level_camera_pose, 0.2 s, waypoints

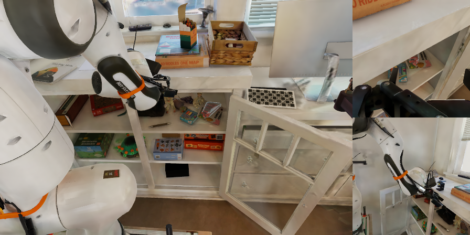R -65 481 764, 57 51 65, 75 0 -66, 88. Camera 853, -4 64 76, 100 7 0
R484620441557551565575500434088

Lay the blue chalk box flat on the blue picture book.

R483631441561547564573500432088
